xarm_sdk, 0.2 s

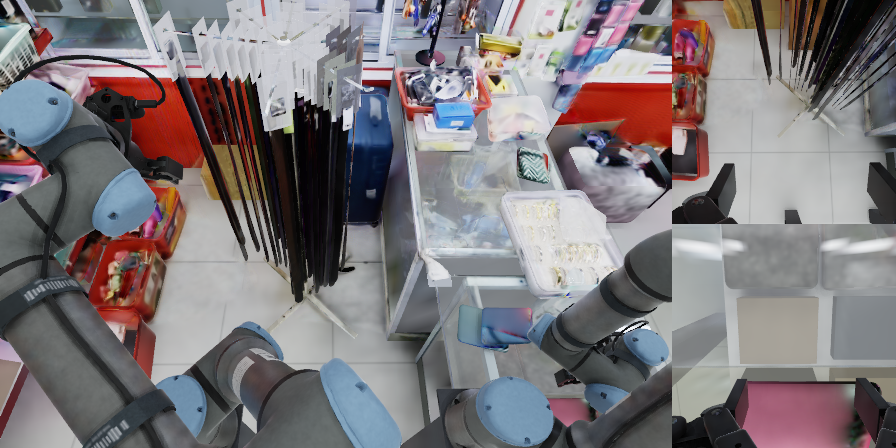R 123 -629 80, 0 0 -100, 1 -100 0, 72. L 371 365 614, 45 -2 -89, 0 -100 2, 87. Camera -134 36 1196, 57 -2 -82, -1 -100 2
right.set_servo_cartesian([123.1, -629.2, 79.7, 179.9, 0.0, 0.5])
right.set_gripper_position(702)
left.set_servo_cartesian([370.8, 365.1, 614.0, 178.8, -26.8, 0.7])
left.set_gripper_position(844)

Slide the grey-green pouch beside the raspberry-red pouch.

right.set_servo_cartesian([164.1, -593.1, 115.8, 179.9, 0.0, 3.0])
right.set_gripper_position(743)
